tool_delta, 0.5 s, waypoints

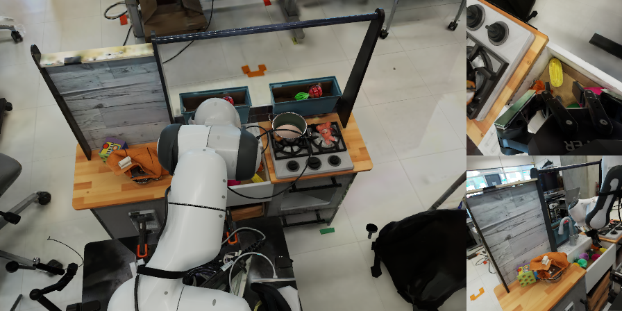R 52 1263 744, 47 88 -9, -68 29 -67, 45. Camera 1271, 0 84 54, 100 0 0

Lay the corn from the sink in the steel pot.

R495500558496498501501
